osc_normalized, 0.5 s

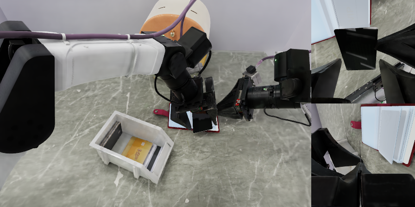R 335 -191 87, 41 73 -54, -7 -57 -82, 0. L 302 -152 74, 6 -54 -84, -13 -84 53, 66. Camera -14 -20 501, 66 -1 -75, 1 -100 3

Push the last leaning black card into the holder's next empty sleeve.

[-0.003, 0.000, 0.001, 0.000, 0.000, 0.000, 1.00, 0.000, -0.006, 0.001, -0.012, 0.000, 0.000, -0.44]
